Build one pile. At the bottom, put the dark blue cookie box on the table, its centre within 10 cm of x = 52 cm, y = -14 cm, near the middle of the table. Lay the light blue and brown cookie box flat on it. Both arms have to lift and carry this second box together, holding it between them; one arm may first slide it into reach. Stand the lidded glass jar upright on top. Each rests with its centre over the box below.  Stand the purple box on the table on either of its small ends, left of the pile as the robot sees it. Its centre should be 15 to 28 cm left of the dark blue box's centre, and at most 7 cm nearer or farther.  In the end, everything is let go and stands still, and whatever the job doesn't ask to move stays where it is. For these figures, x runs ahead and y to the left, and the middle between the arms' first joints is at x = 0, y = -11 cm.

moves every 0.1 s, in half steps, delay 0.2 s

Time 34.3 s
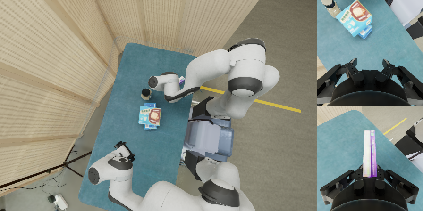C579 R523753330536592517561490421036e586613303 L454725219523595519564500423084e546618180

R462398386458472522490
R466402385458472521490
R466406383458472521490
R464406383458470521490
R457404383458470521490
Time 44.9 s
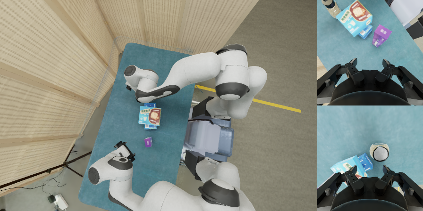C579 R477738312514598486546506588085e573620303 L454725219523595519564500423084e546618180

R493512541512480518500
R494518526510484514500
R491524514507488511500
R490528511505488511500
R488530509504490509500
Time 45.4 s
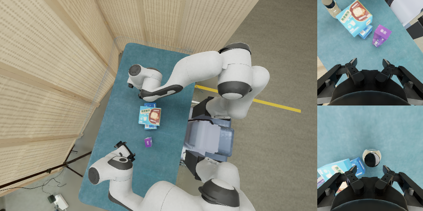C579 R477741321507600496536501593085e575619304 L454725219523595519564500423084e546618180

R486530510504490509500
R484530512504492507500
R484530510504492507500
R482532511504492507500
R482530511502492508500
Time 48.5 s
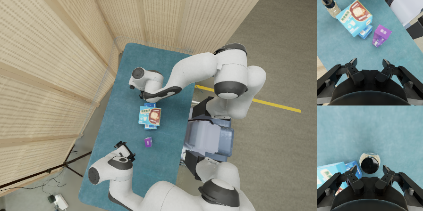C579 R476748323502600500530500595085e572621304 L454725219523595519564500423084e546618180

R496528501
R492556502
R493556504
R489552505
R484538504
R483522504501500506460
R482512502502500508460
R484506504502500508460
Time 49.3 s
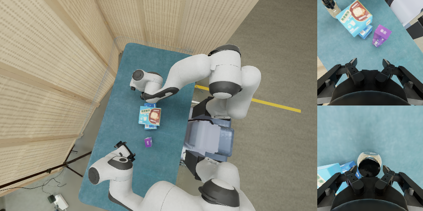C579 R477755323505600499530499595083e568623305 L454725219523595519564500423084e546618180

R486504503502500508460
R488504503501500506460
R489506505501500506460
R491506504501500506460
R494506501
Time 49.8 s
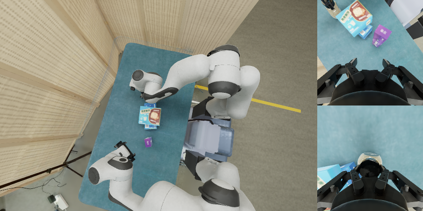C579 R476756323504600499530500595063e567624306 L454725219523595519564500423084e546618180

R498506500
R502506500
R502506500
R504488499
R504470499
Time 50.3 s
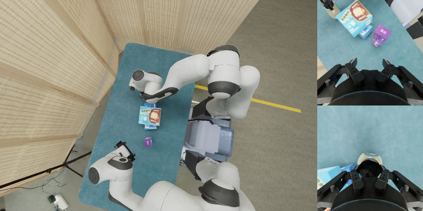C579 R474756324501600500530500595063e567624306 L454725219523595519564500423084e546618180

R508438498
R512404497
R514406497
R517416496
R521438495
R523456494499500494490
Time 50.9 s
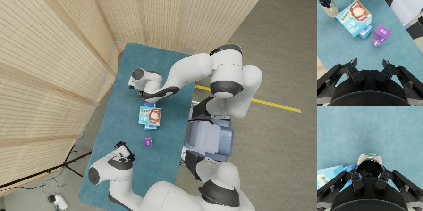C579 R473750324499600500530500595063e569622305 L454725219523595519564500423084e546618180

R525466494499500494490
R521470495
R516476496
R510486498
R504496499
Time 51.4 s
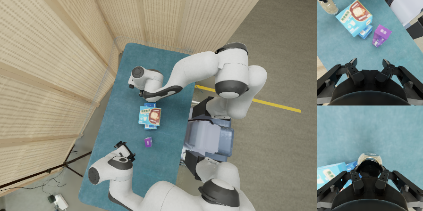C579 R475745324501600500530500595063e573620305 L454725219523595519564500423084e546618180

hold
R498506499
R496506499
R494504499
R492504500
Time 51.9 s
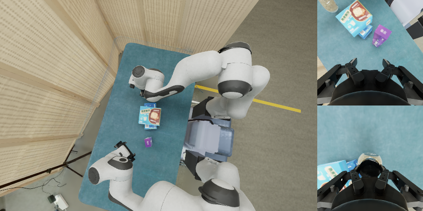C579 R476743323501600500530500595063e575618304 L454725219523595519564500423084e546618180

R492504502
R492504502
R492504502
R492504500
R497476472500508500490
R501448444500516500490
R508416414500522500490
R518390395500526500490
R525392391500526500490
R531406398500526500490
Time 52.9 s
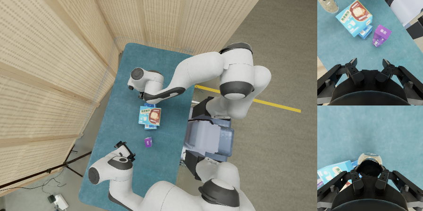C579 R475739317501600499537500593063e577617303 L454725219523595519564500423084e546618180

R535426405500526498490
R534456438500520498490
R536470436500520498490
R536476429500522498490
R537474415500526498490
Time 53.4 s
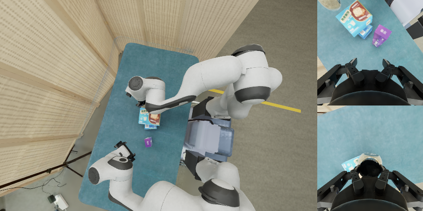C579 R476725299501600500549500587063e585612297 L454725219523595519564500423084e546618180

R535476430500520498490
R534472426500520498490
R535472424500522498490
R534474428500522498490
R532502435498520500490
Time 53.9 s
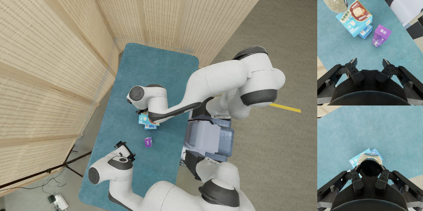C579 R479722286501600500559500581063e587611294 L454725219523595519564500423084e547618180

R530530445498516500490
R527546467498512500490
R519554483498508500490
R508546492499506502490
R503538495
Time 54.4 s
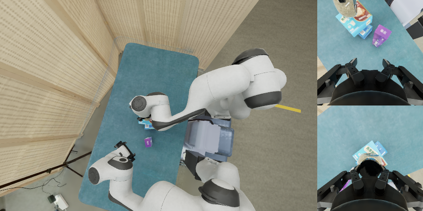C579 R482724276502600500566499575063e588611292 L454725219523595519564500423084e547618180

R499528496
R499520496
R500512498499502504523
R500510498499502504523
R501510498499502504523
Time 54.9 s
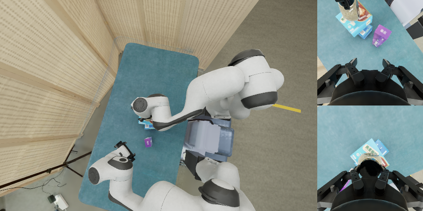C579 R483729275503600499567499574063e586612292 L454725219523595519564500423084e547618180

R501510498501502504516
R503510497500502502507
R506510499
R506508499
R504506499
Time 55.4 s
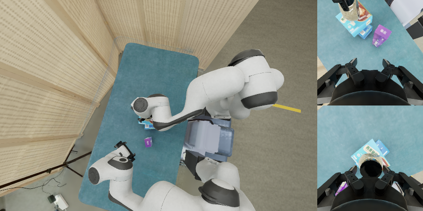C579 R482730275502600499568500573085e586612292 L454725219523595519564500423084e547618180

hold
hold
hold
hold
R500464502
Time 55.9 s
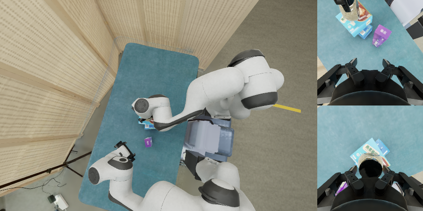C579 R483731275501600499568500573085e587612292 L454725219523595519564500423084e547618180

R502428501
R504388501
R511358502
R513384501
R514424499
R514466499497498495500
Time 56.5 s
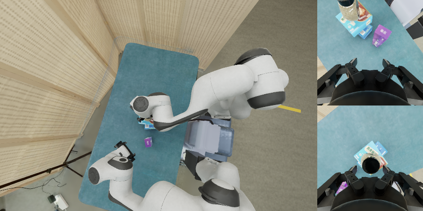C579 R482718275499600500568501573085e591610292 L454725219523595519564500423084e547618180

R514492497498498492500
R512500497498498492500
R508500498499498494500
R501498498
R498496499
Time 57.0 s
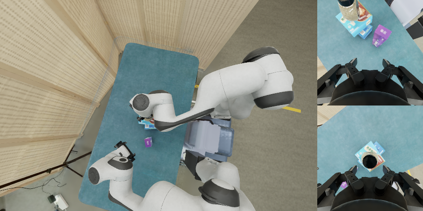C579 R484712275500600500569500573085e596609292 L454725219523595519564500423084e547618180

R496496499
R496498499
hold
hold
hold
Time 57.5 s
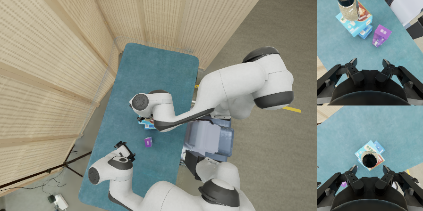C579 R484711275501600500568500573085e596609292 L454725219523595519564500423084e547618180

hold
hold
hold
hold
hold
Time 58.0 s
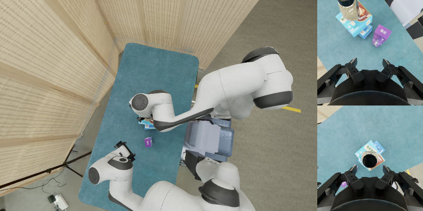C579 R484712275501600500568500573085e595609292 L454725219523595519564500423084e547618180

hold
hold
hold
hold
hold
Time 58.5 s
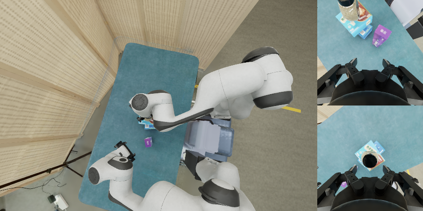C579 R484712275501600499568500573085e595609292 L454725219523595519564500423084e547618180

hold
hold
hold
hold
hold
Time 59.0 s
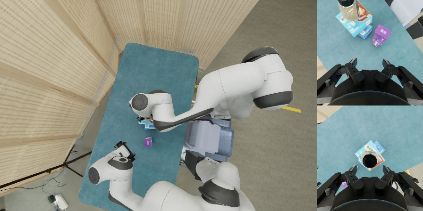C579 R484712275501600499568500573085e595609292 L454725219523595519564500423084e547618180

done
